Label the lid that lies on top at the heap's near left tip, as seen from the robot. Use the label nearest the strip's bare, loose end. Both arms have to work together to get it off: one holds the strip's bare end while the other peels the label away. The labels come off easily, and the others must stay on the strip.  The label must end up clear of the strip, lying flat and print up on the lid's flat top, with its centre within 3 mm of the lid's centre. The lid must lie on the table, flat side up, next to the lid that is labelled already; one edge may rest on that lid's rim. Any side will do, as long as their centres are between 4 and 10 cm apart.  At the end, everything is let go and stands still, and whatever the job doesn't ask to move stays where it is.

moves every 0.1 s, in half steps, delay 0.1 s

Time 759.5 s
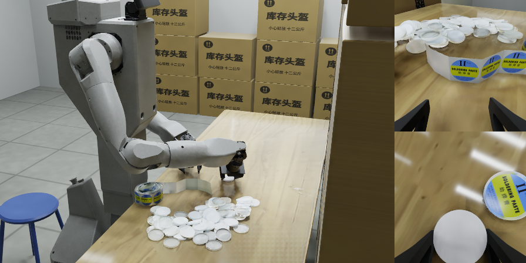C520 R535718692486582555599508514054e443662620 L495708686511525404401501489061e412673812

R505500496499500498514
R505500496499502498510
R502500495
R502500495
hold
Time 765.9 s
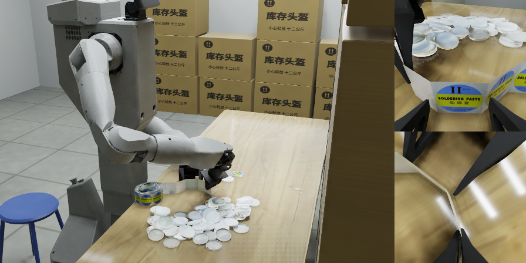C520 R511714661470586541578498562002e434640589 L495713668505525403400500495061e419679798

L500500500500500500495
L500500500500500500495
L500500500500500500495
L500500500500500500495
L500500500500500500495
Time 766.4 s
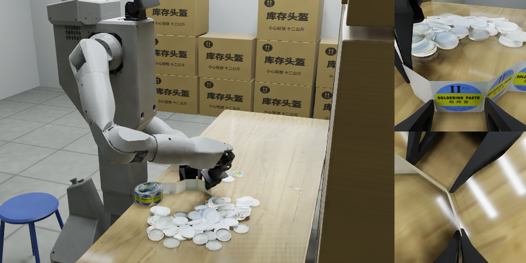C520 R511714661470586541578498562002e434640589 L495713668505525403400500495051e419679798

L500500500500500500495
L500500500500500500495
L500500500500500500495
L500500500500500500495
L502500499500500500495
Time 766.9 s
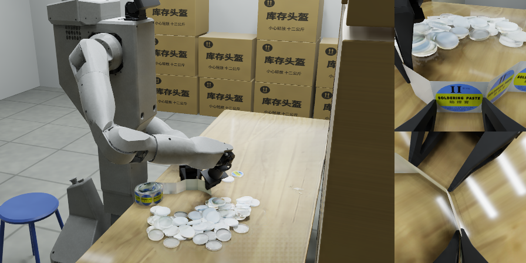C520 R511714661470586541578498562002e434640589 L495713668505525403400500495046e419679798

L502500510500500500508
L501500521
L501496525
L501496527
L500496523
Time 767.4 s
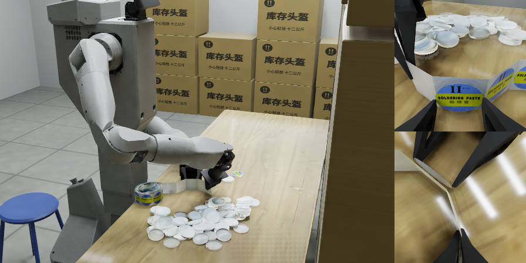C520 R511714661470586541578498562002e434640589 L496713670505525403400501495046e419679799

L498494518
L498496518
L500496517
L500496517
L498496511
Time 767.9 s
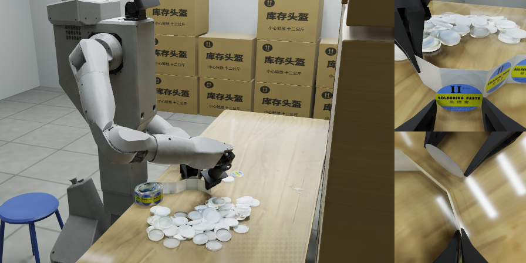C520 R511714661470586541578498562002e434640589 L496712674505526403400501495046e419678802

L496498508
L498500505
L497500503
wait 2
R500500500500500500540 L500496506506504498500
R500500500500500500540 L501494508511506496500
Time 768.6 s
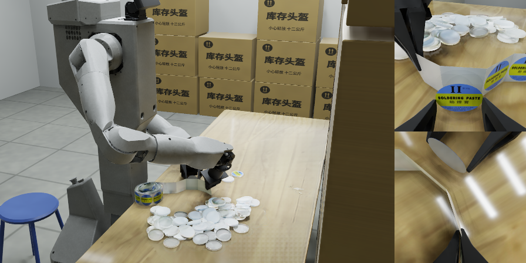C520 R511714661470586541578498562007e434640589 L496712675504526403400500496046e419677804

R502478499500500500533 L507488514520510491500
R501456497500500500513 L514484514527512488500
R505434490500502500500 L520480514527512486500
R505422483500506500500 L524480513525512487500
R503434480497508499500 L519488510520510491500
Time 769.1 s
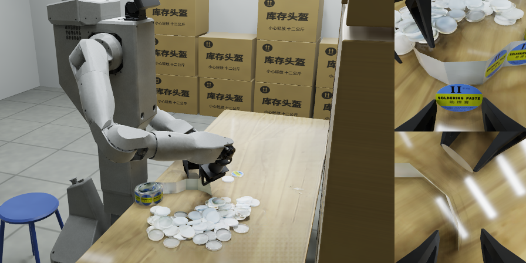C520 R511706661470586541579497562044e434637587 L498710679499544410400508505046e427676809

R496456467498518501500 L526488512524510489500
R492468456501528504500e463468464 L531488514529512487500
R486482445502534506500e452468462 L540482517531514485500
R486488439500534504500 L553480517530514483500
R489490447500532504500 L555484516532514484500
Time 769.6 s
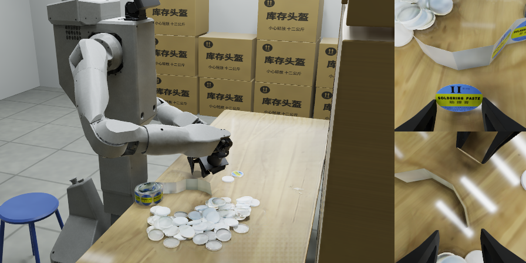C520 R511695653478586547590498544044e428630580 L503708683495564423403513518046e442675812

R488490455501530504500 L552486515531514485500
R488494468501522504500 L558482513531514485500
R487498477501514502500 L559486515532514484500
R493500488499506503500 L561488514532514484500
R495498498 L565488514532514482500
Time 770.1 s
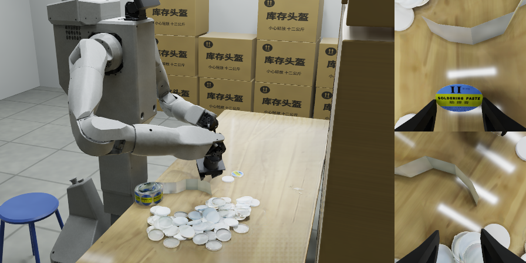C520 R510694644487585551597500526044e419627575 L513706686493583445408516536046e465671811

L565490514532512482500
L564490513532514484500
L561490510532514484500
L561490510532512484500
L556492507532512482500e569474462
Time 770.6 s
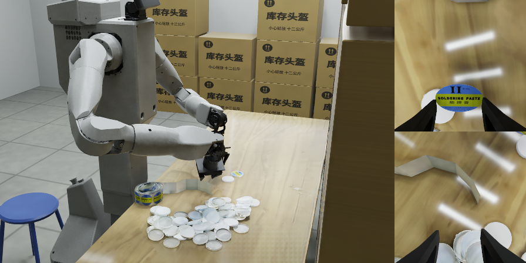C520 R510694643486585551597500525044e418627575 L524706690498596470415514551046e485664807

L553494506532514482500e564474459
L543496501531514485500
L533498496529514487500
L535496496529514485500
L530496495529514485500
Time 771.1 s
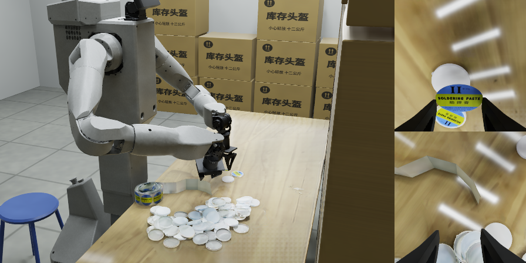C520 R509694644486585551597501525044e418627575 L532707693508600499424507564046e499657798

L519500493525512487500e555464463
L514502493521512488500e550464467
L515502494510506492500
L514504493
L507510495
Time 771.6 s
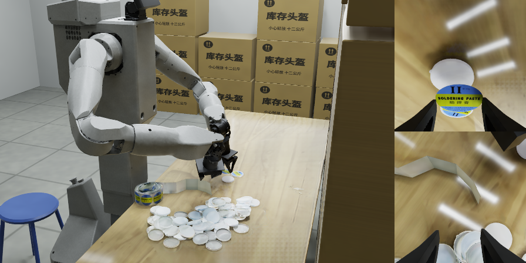C520 R509694644486585551597501525044e418627575 L535709693516597515430500572046e509651792

L502516499e514488497
L499518498e516486496
L502510499
L513498500
L510496498
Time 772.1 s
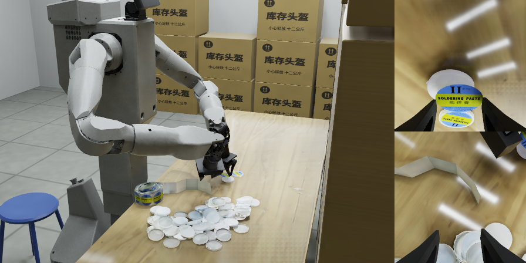C520 R509694644486585551597501525044e418627575 L534713693516598515431500572046e510650791

L506496500
L506498500
L504498500
hold
hold
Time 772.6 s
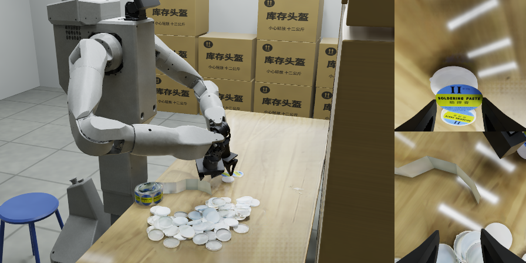C520 R509694644486585551597501525044e418627575 L535713693517597515430501572046e510650791

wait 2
L505506496500500500506
L511510494
L509516495
L500516494
L494520496e506494493
L493520498e509494495
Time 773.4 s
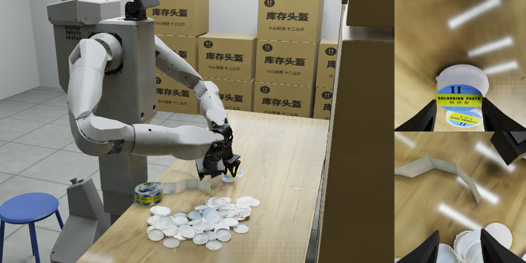C520 R509694644486585551597501525044e418627575 L538715692518597515430502571046e510650790

L496512500503500501514
L499502498501500502507
hold
L495502498
L495504498
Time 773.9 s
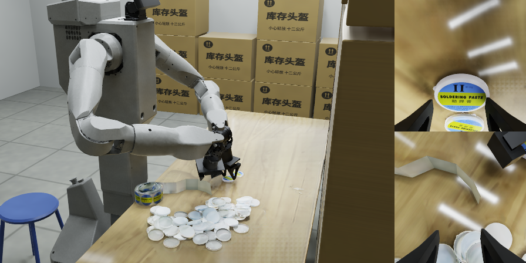C520 R509694644486585551597501525044e418627575 L537717692517597515430501571053e511649790

L496502500
L495502498
L496486500
L497468499
L500476500500500500495
L506490500499500498495
L505510502501498497492
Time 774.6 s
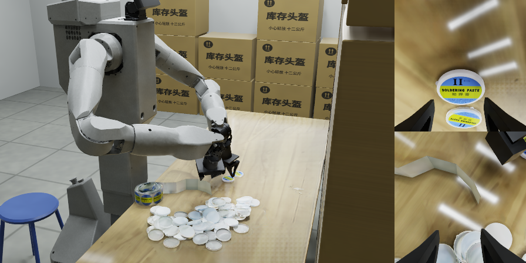C520 R509694644486585551597501525044e418627575 L536713691517597515431501572049e512648790

L501518504502498499492e506494500
L501520502500498500492e506494500
L498516501500500500492
L504512500499500498492
L506514500499500498495
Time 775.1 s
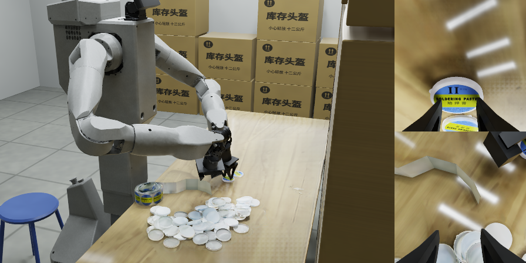C520 R509694644486585551597501525044e418627575 L536717692516597516430500571033e512648790

L506516498
L504512500
L503512501
L503510501
L503510503
L503512501
L503510501
L503510501
L503510501
L503510501
L503510501
L503510501
L501510502
L503510501
L503490501
L501470502
L501448504490500508528
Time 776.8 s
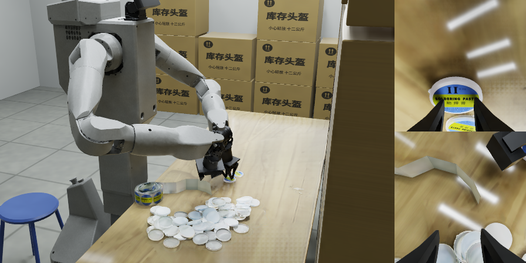C520 R509694644486585551597501525044e418627575 L536716691516598515430500571030e513647790

L504432505482500515528
L510432528481498518534
L509440548483500517519e502464576
L500458551488500515516e502464570
L505468547493500509508
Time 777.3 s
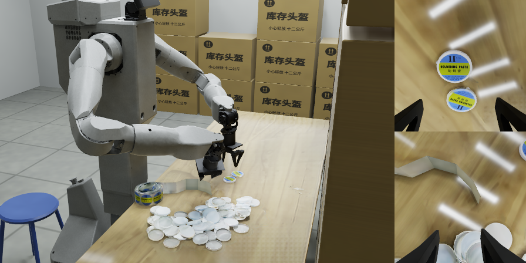C520 R509694644486585551597501525044e418627575 L536701695502600501430501571075e513643799

L507480525
L503492508
hold
L499504503
L498502501
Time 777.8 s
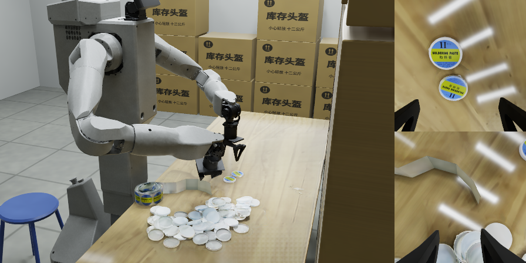C520 R509694644486585551597501525044e418627575 L537697699499600498430501571081e513640806

hold
hold
hold
hold
hold
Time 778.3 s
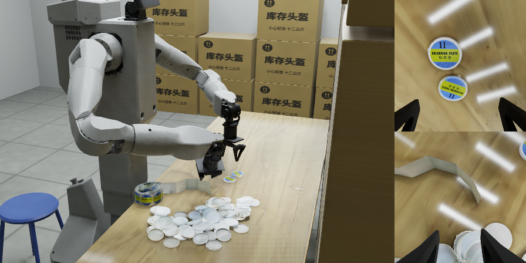C520 R509694644486585551597501525044e418627575 L537697699499600498430501571081e513640806

hold
hold
hold
hold
hold
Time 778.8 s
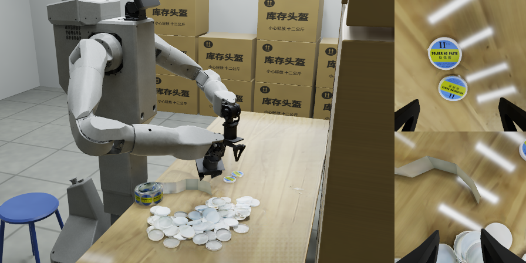C520 R509694644486585551597501525044e418627575 L537697699499600498430501571081e513640806

done
